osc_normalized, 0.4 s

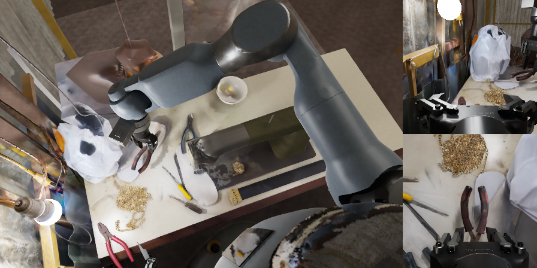R 506 -23 57, -3 6 -100, 92 40 0, 39. L 292 221 112, 95 -11 -30, -12 -99 0, 103. Camera 142 62 939, 30 -27 -92, -67 -74 0

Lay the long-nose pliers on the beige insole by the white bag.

[0.209, -0.043, -0.088, 0.001, -0.006, -0.140, 1.00, 0.000, 0.000, 0.000, 0.000, 0.000, 0.000, -1.00]
